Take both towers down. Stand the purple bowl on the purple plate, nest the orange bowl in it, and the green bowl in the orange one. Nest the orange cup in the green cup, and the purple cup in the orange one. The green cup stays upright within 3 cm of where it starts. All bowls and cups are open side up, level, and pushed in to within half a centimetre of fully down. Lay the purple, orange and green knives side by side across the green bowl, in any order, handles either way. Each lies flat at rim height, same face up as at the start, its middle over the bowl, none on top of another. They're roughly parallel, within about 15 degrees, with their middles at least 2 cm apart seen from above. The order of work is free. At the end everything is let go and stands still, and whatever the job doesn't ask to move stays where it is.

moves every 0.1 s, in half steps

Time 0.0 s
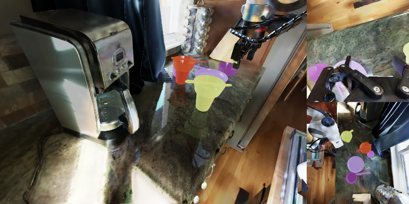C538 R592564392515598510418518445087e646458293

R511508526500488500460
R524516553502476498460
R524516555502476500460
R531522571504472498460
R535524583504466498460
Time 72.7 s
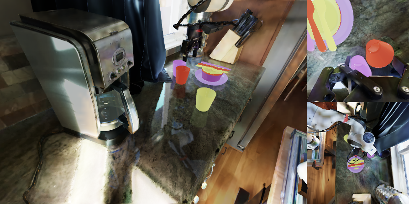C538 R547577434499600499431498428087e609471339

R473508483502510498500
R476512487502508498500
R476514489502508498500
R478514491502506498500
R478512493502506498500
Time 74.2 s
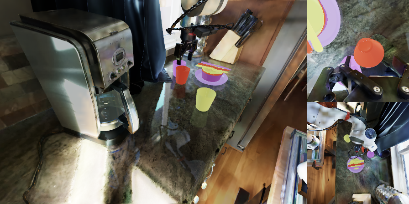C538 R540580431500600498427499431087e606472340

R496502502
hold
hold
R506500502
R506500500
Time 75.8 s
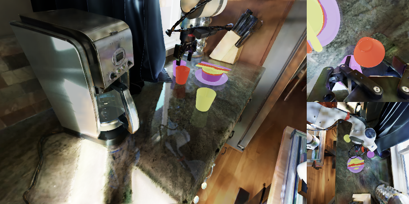C538 R540582431500600500426500432087e605473340

R502574498
R498564498
R494544500
R492520502
R490506502
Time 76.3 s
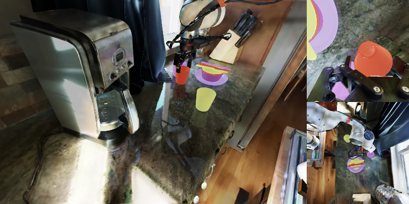C538 R541591430501600500426501432087e603474341

R492502502
R492500500
R492500500
R492500500
R492500500498500502460
R494500502498500502460
R496500502500500502460
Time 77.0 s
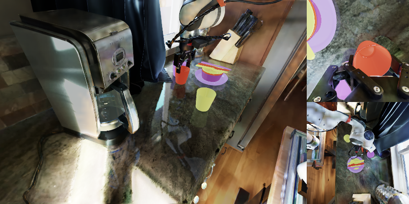C538 R540590430500600500426500432076e603475341

R498500504500498500460
R500500504500500500460
R500500504500500500460
hold
hold
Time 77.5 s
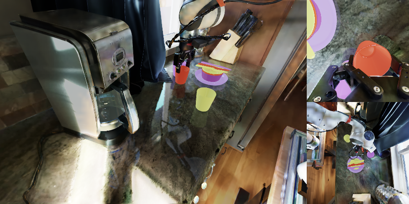C538 R540590431500600500426500432076e603475341

R500484498
R500468496
R505444482
R513422464
R517432461
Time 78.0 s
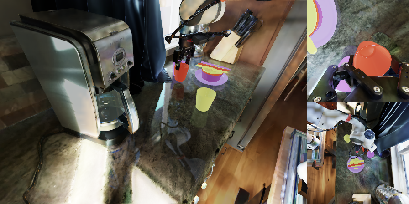C538 R539585431499600500427499432076e604474341

R519448465
R519472471
R521490475
R519498475
R517496479
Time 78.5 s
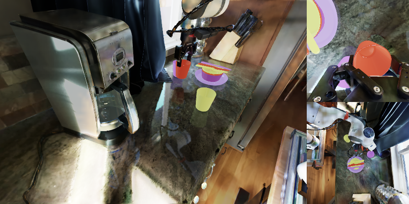C538 R540581428499600499427499431076e607471338

R511492486
R506490492
R504492498
hold
R502502504
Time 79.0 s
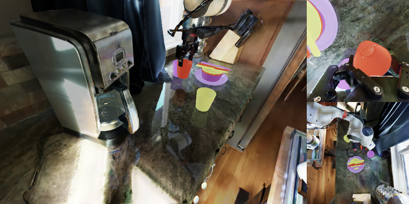C538 R541579426500600500427500432076e608470336

R500504506
R500504506
R498504506
R496504504
R496504504
R496504504
R496504504
R496504504
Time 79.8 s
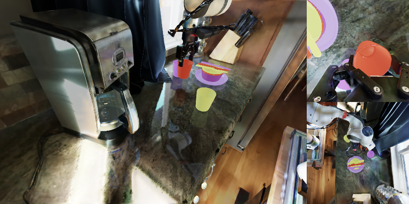C538 R542580426500600500426500432076e608470336

R496502504
R496500506
R496500506
R496498506
R496498504
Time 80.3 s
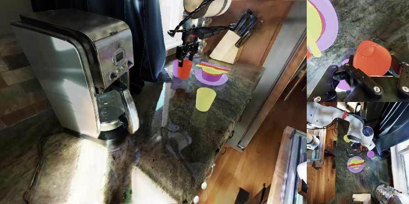C538 R542580427500600500426500432076e608470336

R498500502
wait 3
R507486474
R514474447
R519466431
R531456409
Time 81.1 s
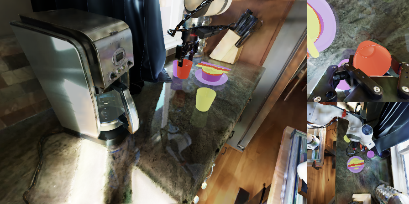C538 R541578423500600500427500432076e609468334

R538450397
R541456404
R542456400
R544458394
R541464404
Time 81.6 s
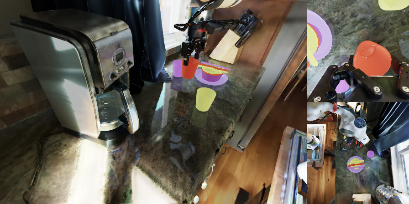C538 R544571410500600500427500432076e617462325

R540462398
R542460396
R539466407
R540464402
R542462398
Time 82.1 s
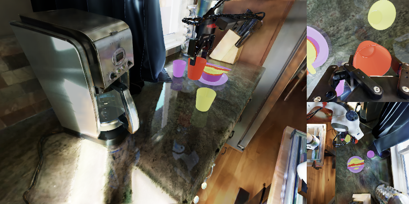C538 R548565397500600499427499432076e627458316

R541468408
R542472402
R544478396
R543486408
R541518416
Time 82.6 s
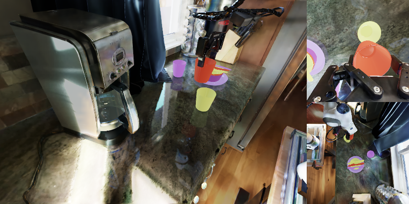C538 R551561382499600499427499432076e636457307

R539546427
R532552443
R523568463
R515572477
R511572486
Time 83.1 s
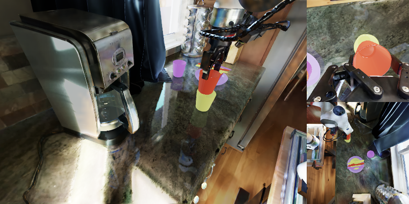C538 R555570375500600498427499432076e639457305

R510556490
R508550492
R506544494
R504542496
R506538496
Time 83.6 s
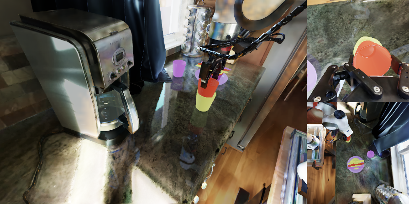C538 R555578375500600499427499432076e636457307

R506534494
R506530494
R506528494
R506526494
R506526494
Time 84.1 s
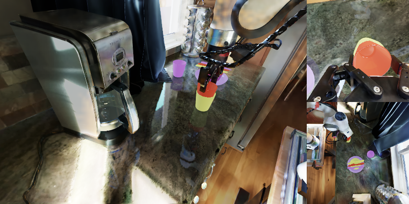C538 R555583375500600499427499432076e634457308

R506520494
R506516494
R506510494
R506508494
R506506494
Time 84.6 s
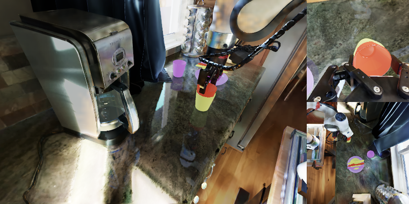C538 R555584375500600499427499432076e633457309

R506506494
R506506494
R506502496
R506500498
R504496502
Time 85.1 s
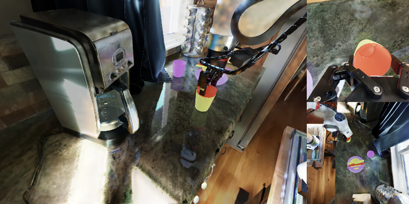C538 R555586374500600499427500432076e633457309

R504494502
R504494502
R502496500
hold
hold
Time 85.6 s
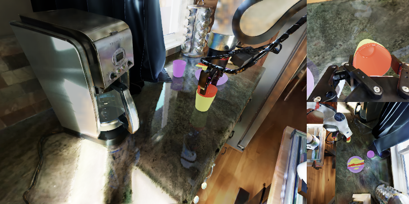C538 R556585374500600500426500432076e633457308

hold
hold
hold
R500500500500500500514
R500500500500500500511
R500500500500500500511
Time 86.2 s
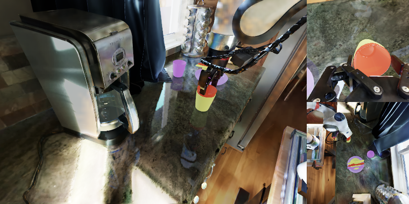C538 R556585374500600500426500432084e634457308

R500498500500500500506
R498468508
R497436516
R492432544
R487436569
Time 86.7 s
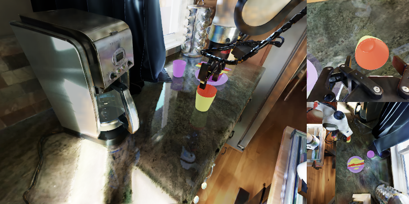C538 R555578377499600501426500433087e635457307

R487458569
R485482581496496496500
R479500591494494496500
R479510583494494494500
R475516591494496494500
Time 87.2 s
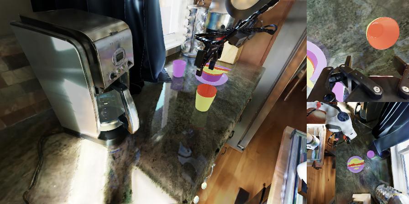C538 R553573390498600502425500434087e632457311

R471516595494496496500
R473514585494494496500
R473512589494494496500
R471512593492496498500
R473512581492496498500
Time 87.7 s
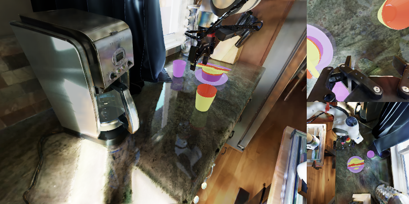C538 R551573405500600503425502433087e623460320

R471514587492496498500
R467516591492496498500
R469514579492496500500
R467514587494496500500
R467516591494494500500
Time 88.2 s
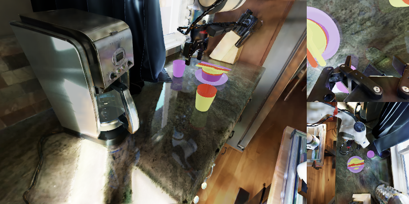C538 R548574419500600503425502434087e616464329

R469514581494494500500
R467516585492494500500
R465516591492496500500
R467516581494496500500
R467518585494496500500
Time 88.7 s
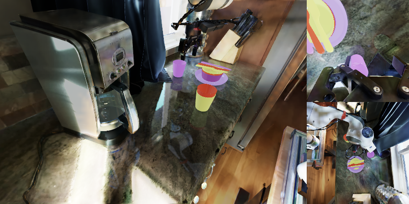C538 R545574433500600502425502434087e610470338

R467520581494494500500
R467520577494494500500
R470518559494494500500
R472524549494494500500
R473526541494494500500
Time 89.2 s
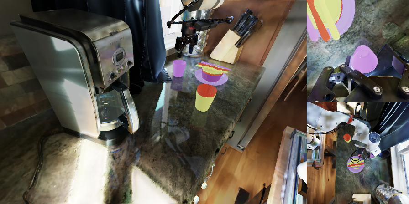C538 R543576444500600502425502434087e605476345

R475526537494494500500
R477526533494494500500
R477524529494494500500
R479524525494494502500
R479522523494494502500
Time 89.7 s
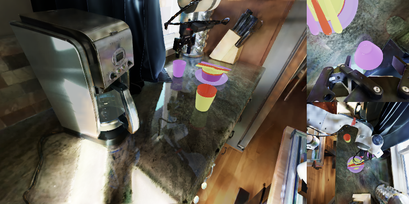C538 R542578449501600502425502434087e603480349

R479522521494494502500
R481520517494492502500
R480518511496492502500
R482516507496494500500
R482514503494494500500
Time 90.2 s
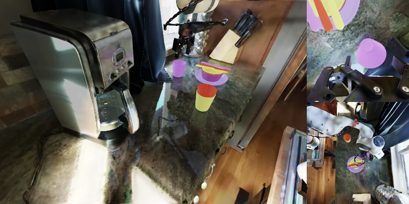C538 R541579451501600502425502434087e602483351

R482512503494494500500
R484512501496494502500
R486512503496494502500
R492510502
R496504502
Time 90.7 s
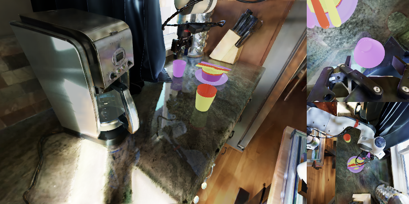C538 R539581452500600499427499432087e600485352

hold
hold
R500496498
R500498496
R502500496
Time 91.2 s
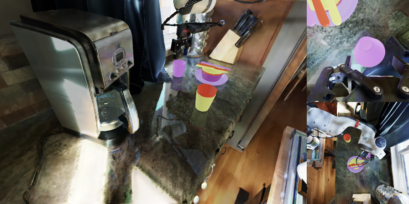C538 R539581452500600499427499432087e600485353

R502500496
R504500496
R504500496
R502500496
R502500496
R502528496
R502552494
R502566496
R498560502
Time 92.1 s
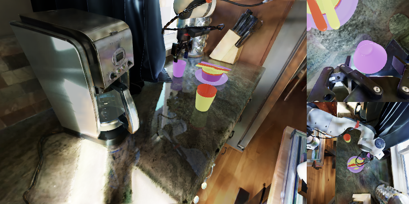C538 R540586450501600498427499432087e599486353

R494544506
R492528508
R490514508
R490506508
R490504506
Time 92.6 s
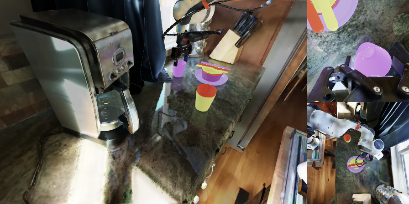C538 R540590451501600498427499432087e599487354

R490504506
R492504504
R494504502
R496502500502500500460
R498500500500500500460
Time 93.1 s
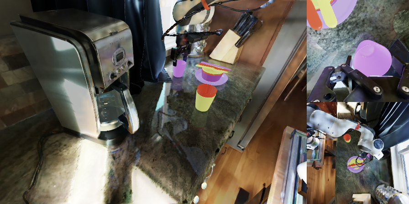C538 R539591451500600499427500432081e599487354

R500500500500500500460
R502500500500502500460
R502498500500502500460
R502498500500502500460
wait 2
R504472490
R505446480
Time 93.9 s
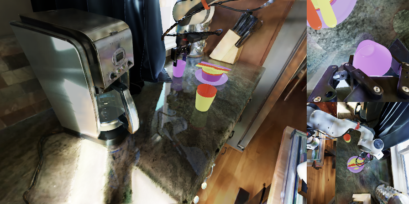C538 R539590451500600500427500432076e599487354

R507446480
R509454478
R511472478
R511486480
R511492484498500494490
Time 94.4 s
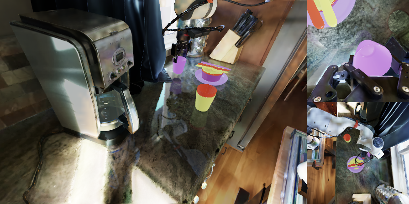C538 R538585450498600501427499432076e600484352

R511492486
R510490488
R506490492
R504492494
R502496498
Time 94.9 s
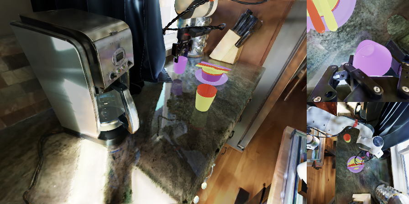C538 R539584449500600500427500432076e601483351

hold
R502502502
R500504504
R500502504
R500502504
R500502504
R500502504
R500502504
R500502504
R505490478
R510478450
R514472435
R517460419
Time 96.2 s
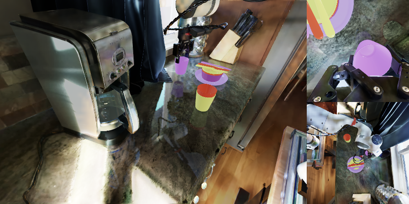C538 R540582443502600499427500432076e602480348

R521456411
R519462423
R523464419
R523464417
R519470429
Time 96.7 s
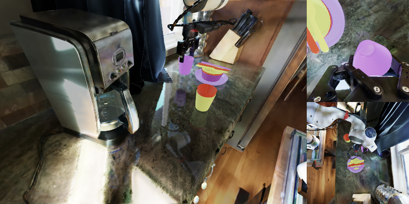C538 R543576429502600498427500432076e608470338

R519466423
R519464419
R517468431
R517466425
R517464419
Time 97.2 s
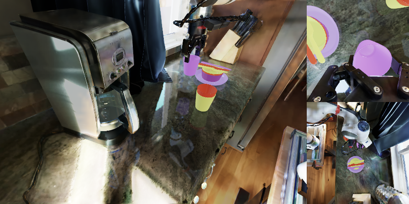C538 R547570417502600498427500432076e615464328

R513468431
R513466425
R515462419
R513468431
R515464425
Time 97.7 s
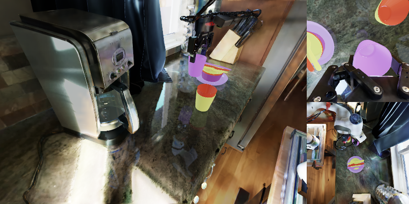C538 R549565404502600499427500432076e624459319

R517462419
R515466429
R519464423
R521462417
R519466427
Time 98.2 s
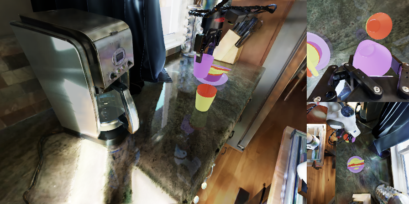C538 R551559391501600499427500432076e632457310

R521474421
R523482413
R519488427
R518518437
R514546449
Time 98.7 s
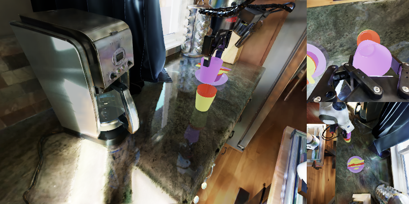C538 R555559378501600499427500432076e640457303

R509548466
R501562482
R496562494
R492562502
R488546506
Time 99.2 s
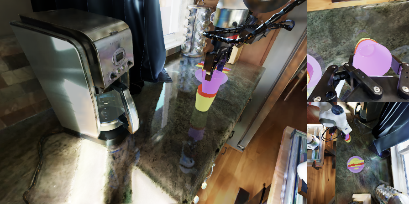C538 R557570373501600499427500432076e640457303

R486542509
R486536511
R486534509
R486532509
R488528508
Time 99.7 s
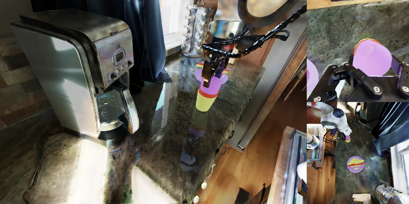C538 R557576373501600499427500432076e638457305

R488524508
R488522508
R486522509
R486520511
R486516511
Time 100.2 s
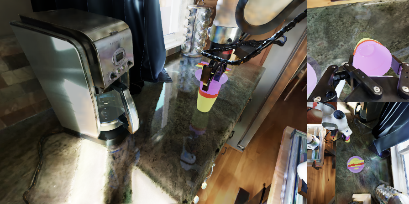C538 R557580373501600499427500432076e636457306

R488510510
R488506508
R488502508
R488502508
R488502508
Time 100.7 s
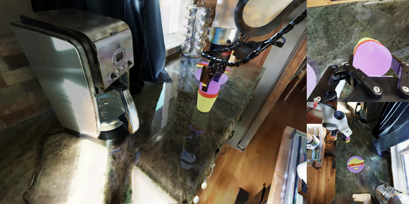C538 R556581374501600499427500432076e635457306

R490502508
R492502506
R496502506
R498500504
R498498504
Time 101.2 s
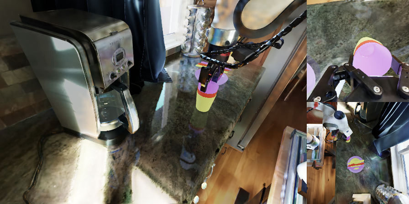C538 R556581374501600500427501432076e635457307

R498498504
R498496502
hold
hold
hold
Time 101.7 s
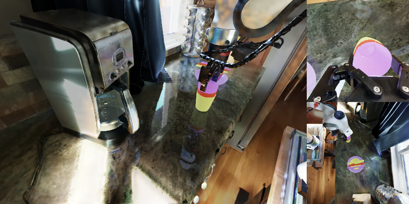C538 R555581375500600500427501432076e635457307

hold
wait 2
R500500498498502500514
R500500498498502500511
R502500498498502500511
R502498498498502500506
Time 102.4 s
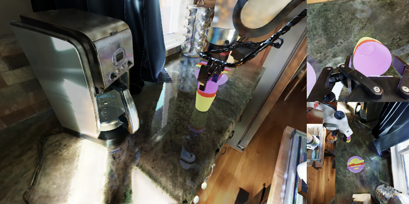C538 R555581375500600500427500432087e635457307

R502472498
R502444498
R508408492
R513382485
R529370473
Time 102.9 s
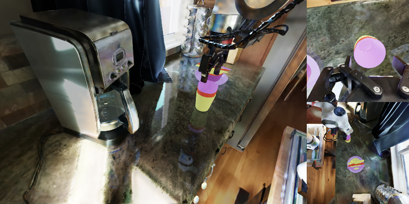C538 R555570375501600499426500433087e638457304

R541370460
R537408465
R527448473
R517480483
R512502490
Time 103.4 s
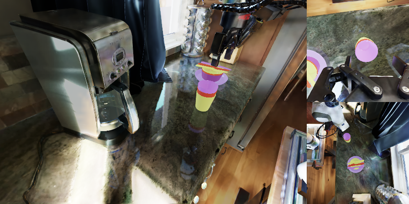C538 R559555371500600500426500432087e647457296

R510508490
R508508492
R506506492
R504502496
R502498498
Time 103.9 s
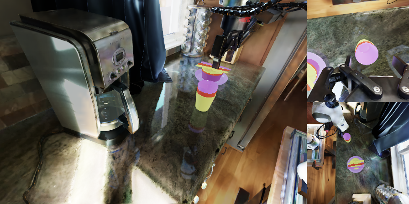C538 R560556370501600499426500433087e648458296

R500496498
R500496500
hold
hold
hold
